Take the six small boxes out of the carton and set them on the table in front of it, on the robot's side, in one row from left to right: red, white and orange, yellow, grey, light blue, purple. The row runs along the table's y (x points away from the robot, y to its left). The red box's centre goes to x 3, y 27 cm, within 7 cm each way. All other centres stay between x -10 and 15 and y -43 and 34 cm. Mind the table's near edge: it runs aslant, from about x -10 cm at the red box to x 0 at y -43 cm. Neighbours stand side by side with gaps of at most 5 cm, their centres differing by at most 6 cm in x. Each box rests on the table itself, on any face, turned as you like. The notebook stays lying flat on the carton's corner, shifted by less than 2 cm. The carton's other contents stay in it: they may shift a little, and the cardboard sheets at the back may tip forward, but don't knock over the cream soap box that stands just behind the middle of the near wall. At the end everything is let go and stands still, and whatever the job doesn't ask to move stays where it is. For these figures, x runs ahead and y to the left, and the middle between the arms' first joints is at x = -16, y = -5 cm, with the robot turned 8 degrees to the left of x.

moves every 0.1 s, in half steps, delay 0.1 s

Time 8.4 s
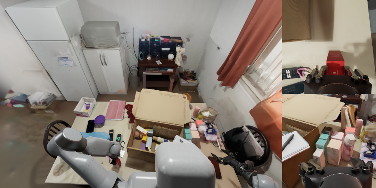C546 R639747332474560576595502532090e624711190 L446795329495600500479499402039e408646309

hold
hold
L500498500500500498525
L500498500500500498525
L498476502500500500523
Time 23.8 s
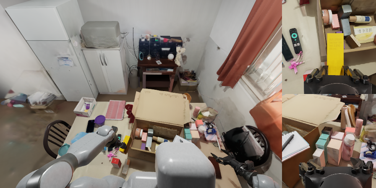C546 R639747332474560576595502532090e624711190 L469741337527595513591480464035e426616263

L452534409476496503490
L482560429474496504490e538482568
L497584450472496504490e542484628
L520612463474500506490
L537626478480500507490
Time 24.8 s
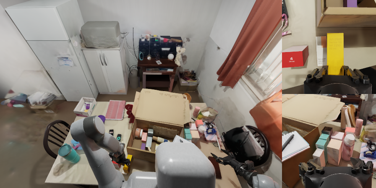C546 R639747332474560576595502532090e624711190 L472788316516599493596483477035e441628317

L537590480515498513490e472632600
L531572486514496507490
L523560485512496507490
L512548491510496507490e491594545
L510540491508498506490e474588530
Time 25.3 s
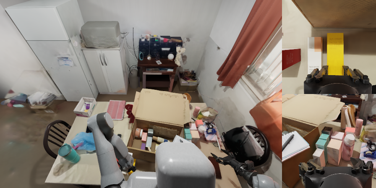C546 R639747332474560576595502532090e624711190 L479808314505600508598497479035e442654339

L510528497506498504490
L508518498
L506508500e486522503
Le482516499
L504500498
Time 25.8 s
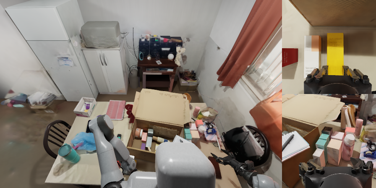C546 R639747332474560576595502532090e624711190 L480813314502599512598500480035e439666343

hold
hold
L502500500500500500529
L500500500500500500529
L500484500498500498525
L500470500494502498508e448476467
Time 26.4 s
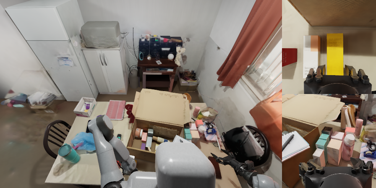C546 R639747332474560576595502532090e624711190 L480812314503599511598499480058e436665342

L500446506490506495500e424448442
L507430514485508491500
L512412529487510489500
L516402539489514487500e434422400
L527388550495518482500e436434394
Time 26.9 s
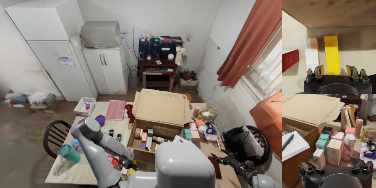C546 R639747332474560576595502532090e624711190 L481796315509600497595490472062e423650327

L541378556499518480500
L545374551507518484500
L547372543513516485500
L550378535519516485500
L552386535525514484500e512438407
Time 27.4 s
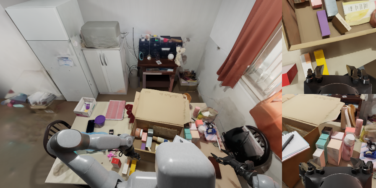C546 R639747332474560576595502532090e624711190 L490769324522597495588478458062e414636304

L553416549525510486500e537440442
L544446567526506492500
L546490591522500495500
L548520605518498497500e565490576
L542550602510492501500e580502601
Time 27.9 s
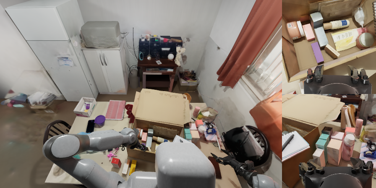C546 R639747332474560576595502532090e624711190 L504752342532593515582480447062e421627298

L540562602508486504500
L538576592506482506500
L537582588505480510500
L534596574499478512500e559582613
L534604568497476514500e547608611
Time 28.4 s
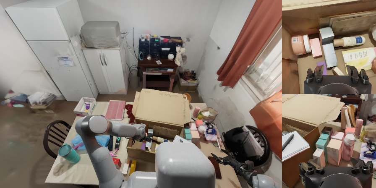C546 R639747332474560576595502532090e624711190 L514770365524594525590488459062e441634324

L529606542491476513500
L524600529489478513500
L513584517491482511500e492630561
L513570509490486507500
L508544506494492504500
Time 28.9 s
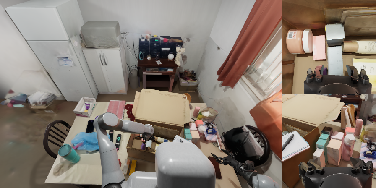C546 R639747332474560576595502532090e624711190 L518794374507597521597498476062e446662344

L504528506496494504500e489558515
L504512502e482544507
L504506500
hold
hold
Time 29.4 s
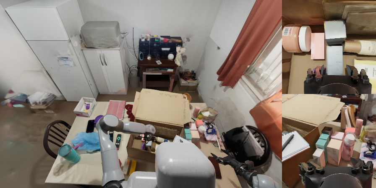C546 R639747332474560576595502532090e624711190 L519799374505598519598499480062e445673348

hold
L500516504
L500534504
L500550502e485568509
L500554502e478582507
L504546500
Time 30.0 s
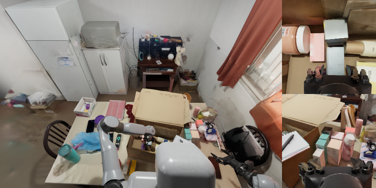C546 R639747332474560576595502532090e624711190 L519806376504598519598500479062e445680349

L504534502
L502522504e486546497
L502516500e480548495
L504508496
hold
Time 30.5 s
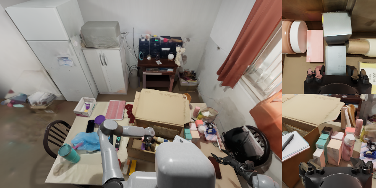C546 R639747332474560576595502532090e624711190 L519813376504598519598500480062e442692349

hold
hold
hold
L500500500500500500460
L500498500500500500460
L500498500500500500460
